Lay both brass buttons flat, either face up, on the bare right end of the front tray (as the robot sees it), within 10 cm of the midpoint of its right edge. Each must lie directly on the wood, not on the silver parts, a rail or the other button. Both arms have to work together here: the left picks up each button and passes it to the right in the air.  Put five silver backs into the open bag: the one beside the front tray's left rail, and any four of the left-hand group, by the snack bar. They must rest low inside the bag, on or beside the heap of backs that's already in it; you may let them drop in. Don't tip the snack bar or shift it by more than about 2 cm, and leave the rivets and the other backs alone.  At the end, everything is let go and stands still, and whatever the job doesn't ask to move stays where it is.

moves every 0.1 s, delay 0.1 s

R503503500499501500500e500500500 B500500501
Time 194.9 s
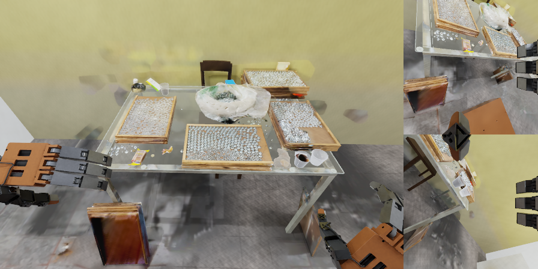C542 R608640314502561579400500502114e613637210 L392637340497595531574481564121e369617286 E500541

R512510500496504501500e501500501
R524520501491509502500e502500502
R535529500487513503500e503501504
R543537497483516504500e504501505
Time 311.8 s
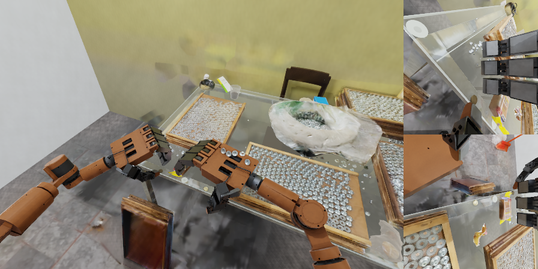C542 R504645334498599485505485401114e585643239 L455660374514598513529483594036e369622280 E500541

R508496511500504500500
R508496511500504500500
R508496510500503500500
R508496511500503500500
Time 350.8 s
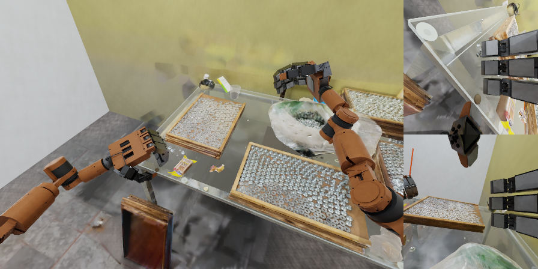C542 R584598444403524491487424437058e597603307 L452664375515598513529483594035e371622282 E500541

hold
hold
hold
hold
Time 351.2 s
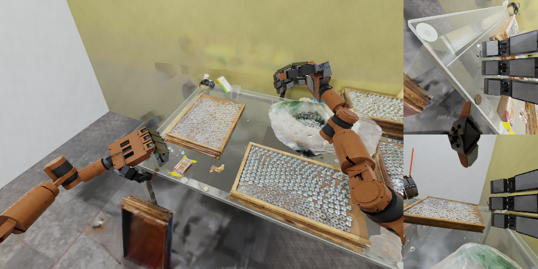C542 R584598444403524491487424437058e597603307 L452664375515598513529483594034e371622282 E500541

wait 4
L501500500
L502499500
L502499499
L502499499
L502500499501499499500
L501501500
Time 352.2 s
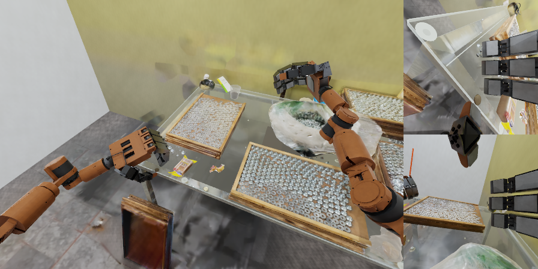C542 R584598444403524491487424437058e597603307 L452664375515598514528483594034e371622282 E500541

L500502500
hold
hold
hold
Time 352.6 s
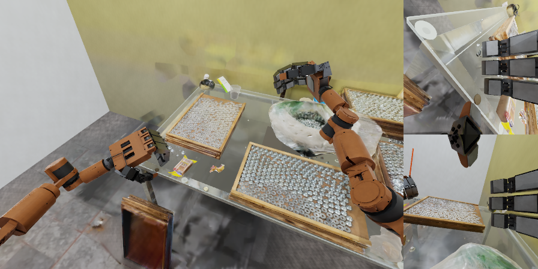C542 R584598444403524491487424437058e597603307 L452664375515598514528482594034e372623281 E500541

hold
hold
L501500499499501501494
L502500499499501501494
L502499499
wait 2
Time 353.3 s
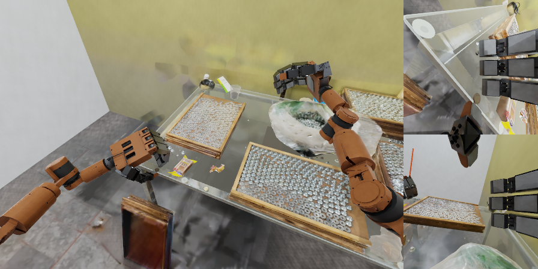C542 R584598444403524491487424437058e597603307 L453664375515598513529483594026e372622282 E500541

hold
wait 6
L499500501500500500494
L499500501500500500494
hold
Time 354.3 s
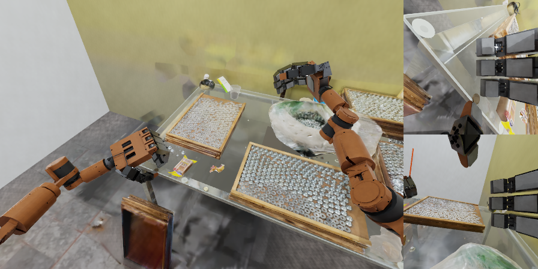C542 R584598444403524491487424437058e597603307 L453664375515598513529483594021e372622282 E500541

L499500501
L499501501500500500496
L500501500500500500495
hold
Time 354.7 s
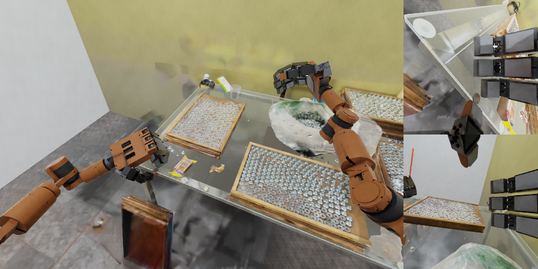C542 R584598444403524491487424437058e597603307 L453664375515598513530483594015e372622282 E500541

hold
hold
hold
hold
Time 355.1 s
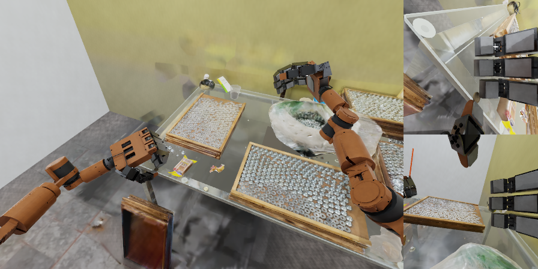C542 R584598444403524491487424437058e597603307 L453664375515598513530483594014e372622282 E500541

hold
L500499500
L500498500
L500497500500500500508
L500496500500500500508
L499496500500500500507
L499496500500500500508
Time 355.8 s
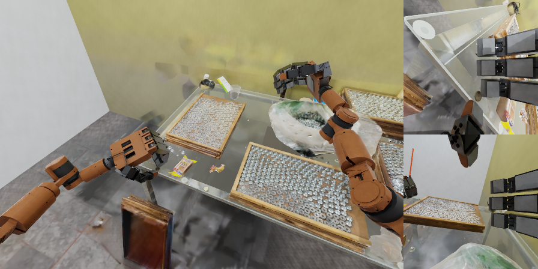C542 R584598444403524491487424437058e597603307 L453664375514598513529483594023e371622282 E500541

L498498500500500500509
L497499501500500500511
L498499501
L498499501
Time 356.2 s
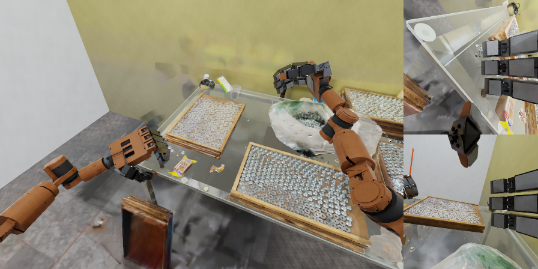C542 R584598444403524491487424437058e597603307 L452663375514598513529483594036e371622282 E500541

hold
hold
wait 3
L500501500
hold
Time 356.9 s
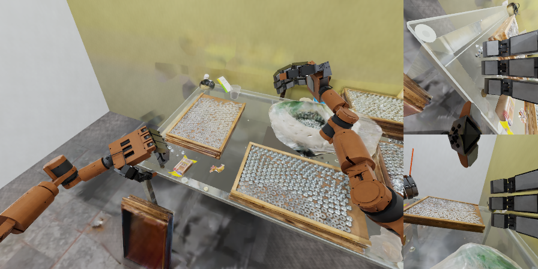C542 R584598444403524491487424437058e597603307 L452663375515598513530483594035e371622282 E500541

L500501500
L500502499500500500494
L501502498500500500494
L501501498500500500496
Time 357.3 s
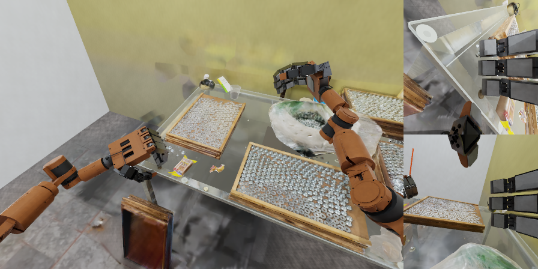C542 R584598444403524491487424437058e597603307 L452663375515598513530483594028e371622282 E500541

L500500499500500500495
L500501499
L501501498
hold
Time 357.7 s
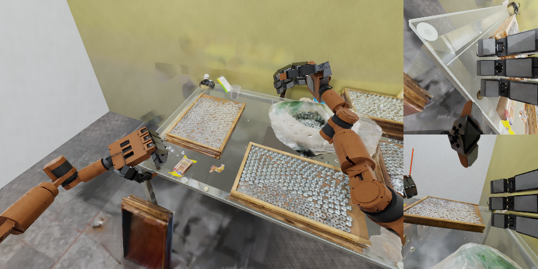C542 R584598444403524491487424437058e597603307 L452663375515598513529483594023e371622281 E500541

hold
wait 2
L499500499
L499500498
L499500498
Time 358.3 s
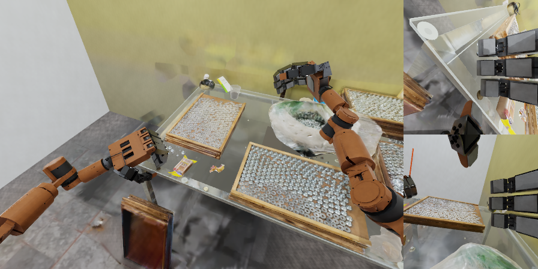C542 R584598444403524491487424437058e597603307 L452663374515598513529483594023e370622281 E500541

L499500498
hold
L499500498
L499500498
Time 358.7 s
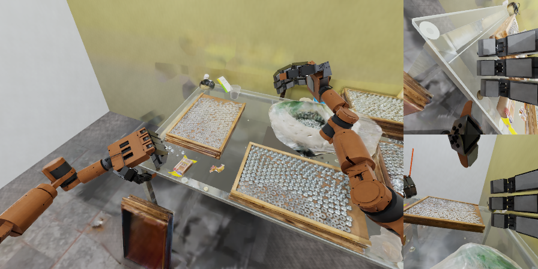C542 R584598444403524491487424437058e597603307 L452663374515598513529483594023e370623280 E500541

L499501498
L499500498
L499500498
hold
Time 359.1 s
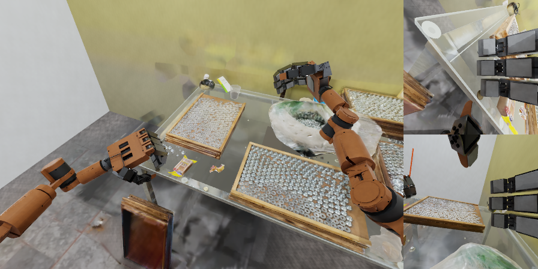C542 R584598444403524491487424437058e597603307 L451663373515598513529483594023e369623280 E500541

hold
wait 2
L499500499
hold
L500497499
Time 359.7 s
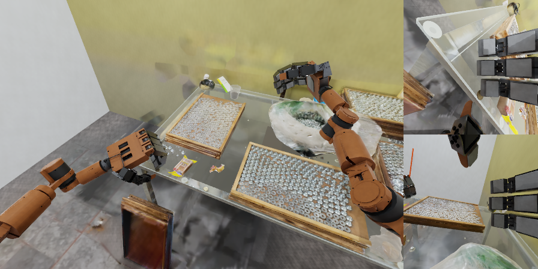C542 R584598444403524491487424437058e597603307 L451663373515598513529483594023e369623279 E500541

L500495500
L499494500
L499492500
L500495500500500500509
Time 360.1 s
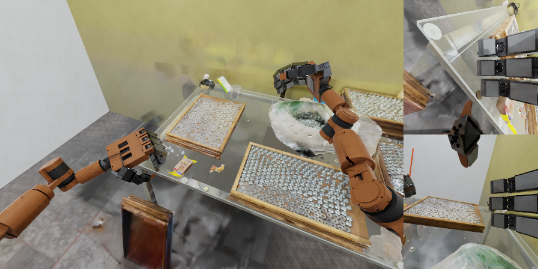C542 R584598444403524491487424437058e597603307 L451662373514598513529483594023e367623279 E500541

L501498501500500500509
L501498502
L500498502
L500499502500500500507
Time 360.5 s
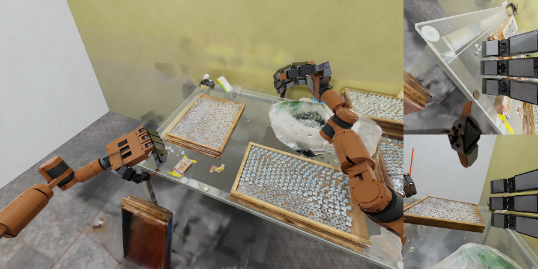C542 R584598444403524491487424437058e597603307 L451661373514598513530483594031e367622279 E500541

L501500501500500500507
L501500502
L500501502
L500500502
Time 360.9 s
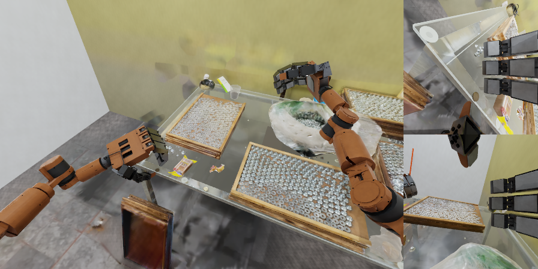C542 R584598444403524491487424437058e597603307 L451661374514598513529484594037e368622280 E500541

L501500502
L501500502
hold
hold
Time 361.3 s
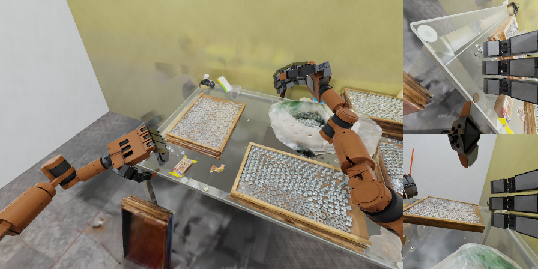C542 R584598444403524491487424437058e597603307 L452662374514598512529484594037e369622280 E500541

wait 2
L500500501
L500501501
L501502501
L501502501
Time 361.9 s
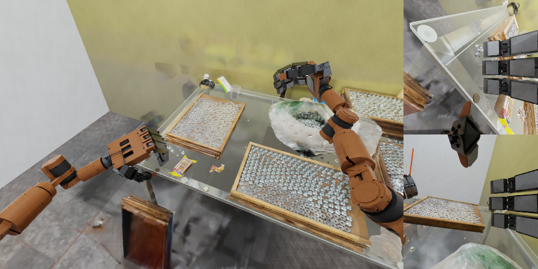C542 R584598444403524491487424437058e597603307 L452662374514598513530484594037e369622281 E500541

L500501502
L500501502
L501502501
hold
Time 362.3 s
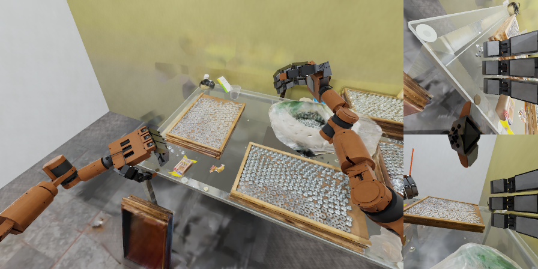C542 R584598444403524491487424437058e597603307 L452663375514598513529484594037e370622282 E500541

L500502501
hold
L500502500
L500502500
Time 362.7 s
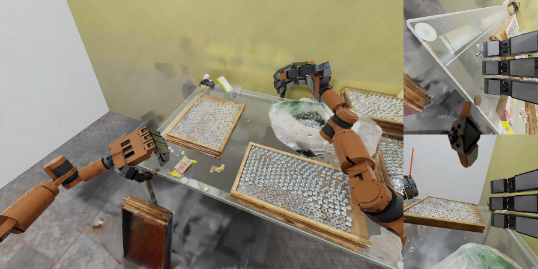C542 R584598444403524491487424437058e597603307 L452663375515598513530483594037e371622282 E500541

L500502500
L500502500500500500494
L500501500500500500494
hold
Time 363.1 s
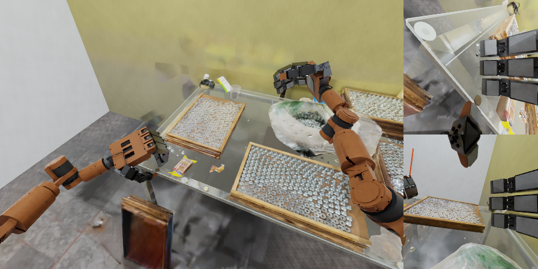C542 R584598444403524491487424437058e597603307 L452664375515598513530483594030e371622282 E500541

hold
hold
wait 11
L500500500500500500493
L501500500500500500493
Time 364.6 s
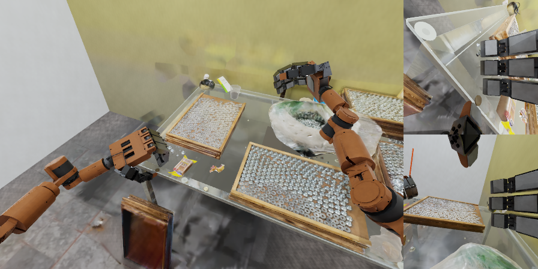C542 R584598444403524491487424437058e597603307 L452664375515598513530483594025e372622282 E500541

hold
L501500501
hold
hold
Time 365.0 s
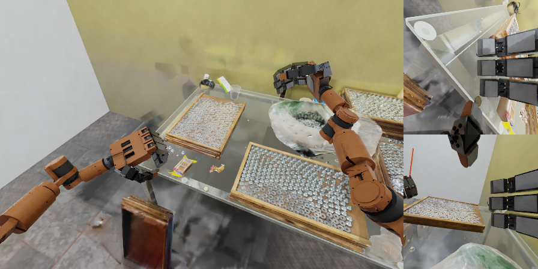C542 R584598444403524491487424437058e597603307 L452664375515598513530483594022e372622282 E500541

hold
hold
L500500500
L501500499
L501501499500500500494
L500501500500500500494
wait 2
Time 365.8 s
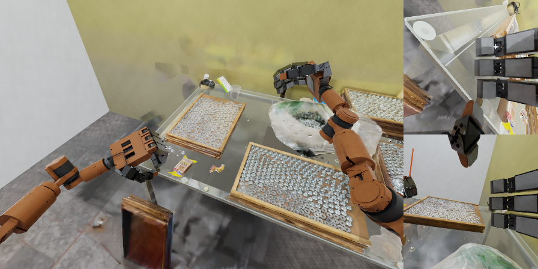C542 R584598444403524491487424437058e597603307 L453664375515598513530483594014e372622282 E500541

hold
hold
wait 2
L500499500500500500508
L500499500500500500508
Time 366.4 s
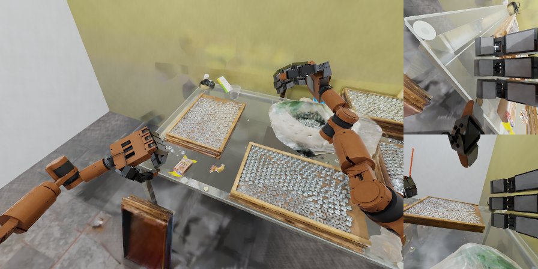C542 R584598444403524491487424437058e597603307 L452664375515598513530483594021e372622282 E500541

L500500500500500500510
L501499500500500500511
hold
L501500500
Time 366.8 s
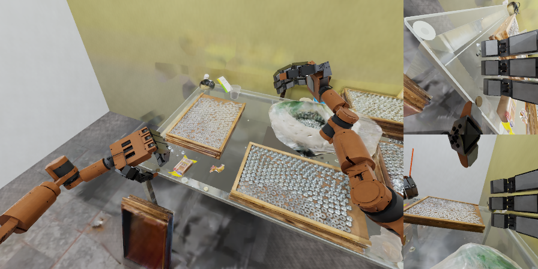C542 R584598444403524491487424437058e597603307 L453664376515598513530483594031e372622282 E500541

L501500499500500500494
hold
hold
hold
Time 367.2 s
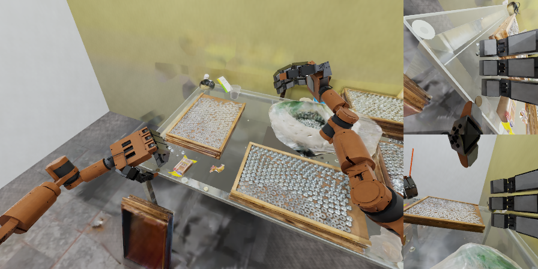C542 R584598444403524491487424437058e597603307 L453664375515598513529483594025e372622282 E500541

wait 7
L501500500
L502500499
hold
L501501500500500500496
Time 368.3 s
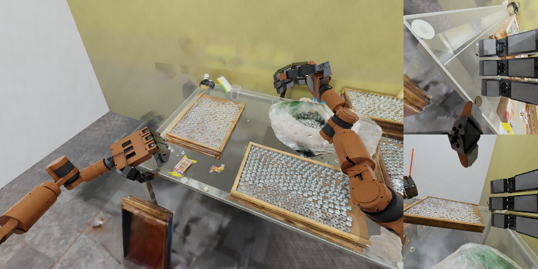C542 R584598444403524491487424437058e597603307 L453664375515598513529483594025e372622282 E500541

hold
hold
hold
hold
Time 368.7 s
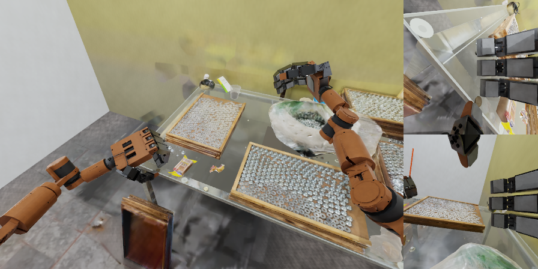C542 R584598444403524491487424437058e597603307 L453664375514598514529483594020e372622282 E500541

hold
L500500500500500500510
L500499500500500500510
hold
L501499499
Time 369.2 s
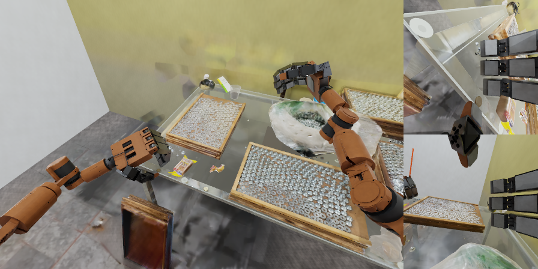C542 R584598444403524491487424437058e597603307 L454664375515598514529483594029e372622282 E500541

L502499499
hold
hold
hold
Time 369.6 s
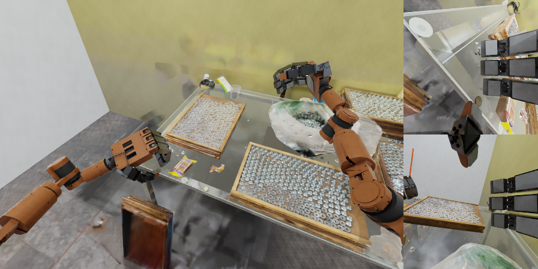C542 R584598444403524491487424437058e597603307 L454664375515598513529483594029e372622282 E500541

hold
L500500499
L500500498
L500500498
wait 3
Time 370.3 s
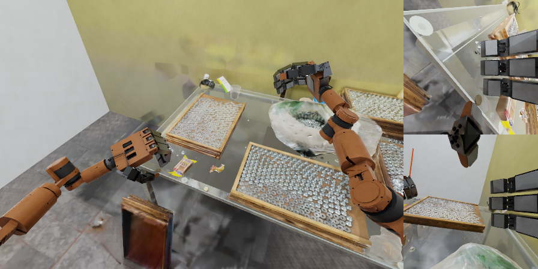C542 R584598444403524491487424437058e597603307 L454664375515598513529483594029e372623282 E500541

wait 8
L500500499500500500496
L500501500
L500501500
L500501500
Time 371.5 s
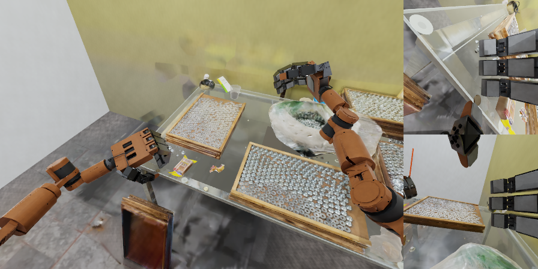C542 R584598444403524491487424437058e597603307 L454664374515598513529483594024e372623281 E500541

L500502501500500500493
L500502501500500500493
hold
L500501500
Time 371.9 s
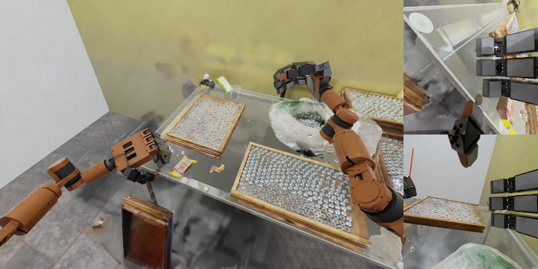C542 R584598444403524491487424437058e597603307 L454665374515598513530483594015e372623282 E500541

hold
hold
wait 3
L500499500500500500496
L500498500
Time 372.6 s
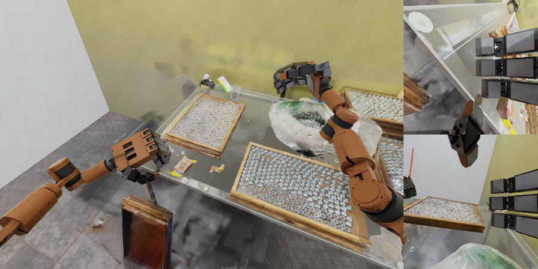C542 R584598444403524491487424437058e597603307 L454665374515598513530483594013e373623282 E500541

L499498501
hold
hold
hold
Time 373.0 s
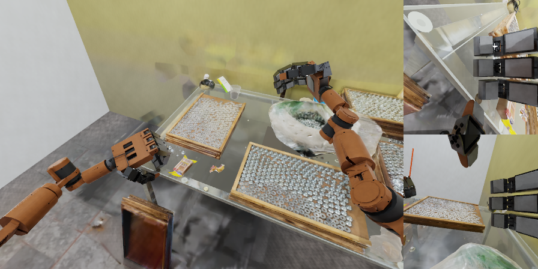C542 R584598444403524491487424437058e597603307 L454665374515598513530483594011e372623282 E500541

hold
L500497500
L500494499
L500493500
L500492500
L500493500
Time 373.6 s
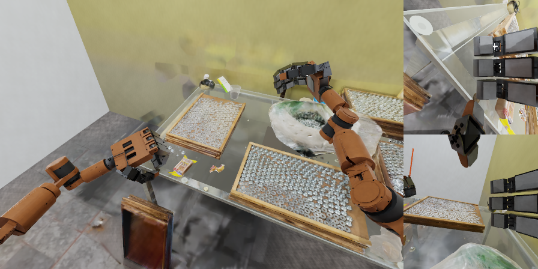C542 R584598444403524491487424437058e597603307 L454663374514598513530483594011e371623281 E500541

L500494500
L499496500500500500527
L499498501500500500527
L500499500500500500508
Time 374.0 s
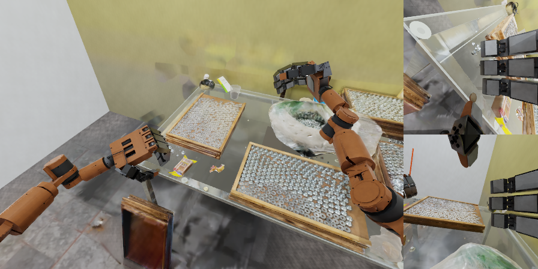C542 R584598444403524491487424437058e597603307 L454661374514598513530483594040e370622281 E500541

hold
hold
hold
hold
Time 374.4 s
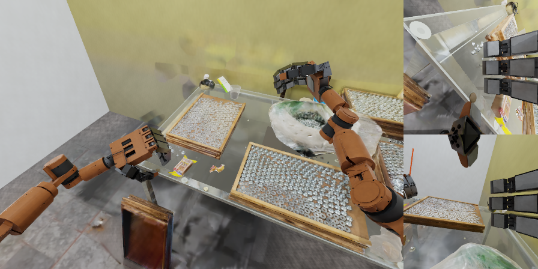C542 R584598444403524491487424437058e597603307 L454661374514598513530483594038e370622281 E500541

hold
L499501501
L498502501
L499501502
L499502502
L499501501
L499501501
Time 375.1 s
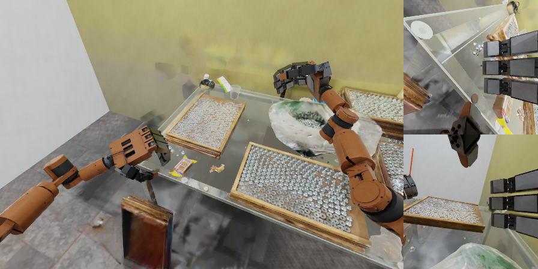C542 R584598444403524491487424437058e597603307 L453662374515598512530484594038e370622281 E500541

L499501501
L499502501
L499502500
L500502500
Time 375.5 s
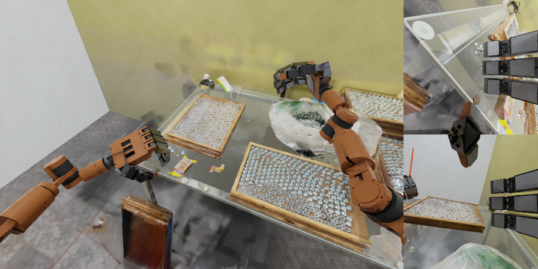C542 R584598444403524491487424437058e597603307 L453663375515598512530484594038e371622282 E500541

L500502500
hold
L500501500
L500502500
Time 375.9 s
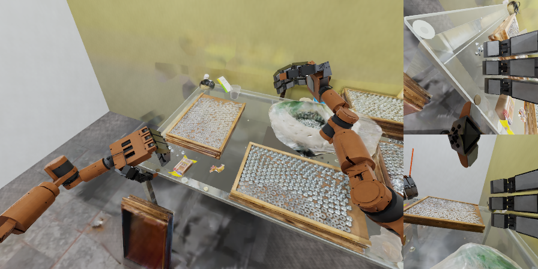C542 R584598444403524491487424437058e597603307 L453663375515598512530484594038e371622282 E500541

L500503500
L500502501
L500501500500500501492
L500501500500500501492
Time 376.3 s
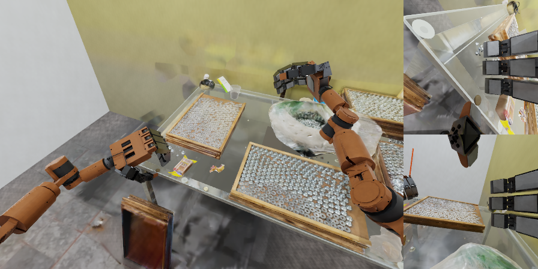C542 R584598444403524491487424437058e597603307 L453664375515598513530483594032e372622282 E500541

hold
hold
hold
hold
